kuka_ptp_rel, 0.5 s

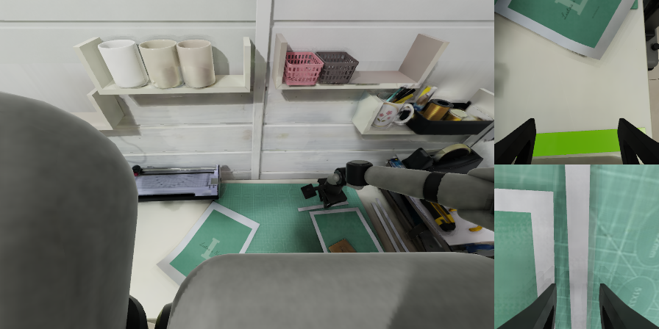R joints -38 49 -63 -88 -21 22 -57, 466 -249 28, -2 -1 -100, 99 13 -2, 30. L joints -55 99 -74 -85 29 -42 -72, 298 428 270, -2 -54 -84, -100 2 1, 60. Torso joints 703. Base. Camera 62 60 656, 70 -1 -71, -1 -100 0

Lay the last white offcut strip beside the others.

R: PTP_REL {A1 1.01, A2 -1.08, A3 0.40, A4 1.61, A5 -0.66, A6 -0.54, A7 0.51}
R: GRIP(31.5)
L: GRIP(60.3)
